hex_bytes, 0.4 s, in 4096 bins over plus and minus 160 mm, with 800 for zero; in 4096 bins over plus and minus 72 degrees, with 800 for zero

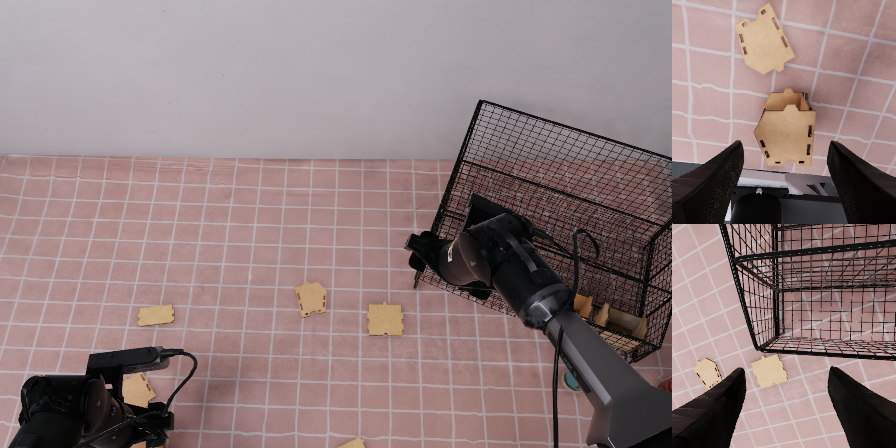R 158 792 345, -10 96 25, 91 19 -38, 65. L -273 855 127, 1 100 -2, 99 -1 12, 67. Camera 939, 0 88 47, 100 -1 0

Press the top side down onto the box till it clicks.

80080080080080080057F7F67FF804800800800530
